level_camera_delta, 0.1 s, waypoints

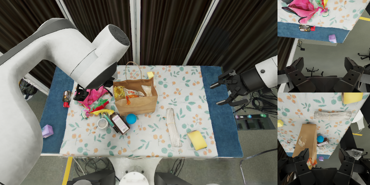R 307 563 235, -64 77 -10, 15 0 -99, 63. L -264 541 259, -64 76 -10, 15 0 -99, 85. Camera 900, -2 92 40, 100 2 0

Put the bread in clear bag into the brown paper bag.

done
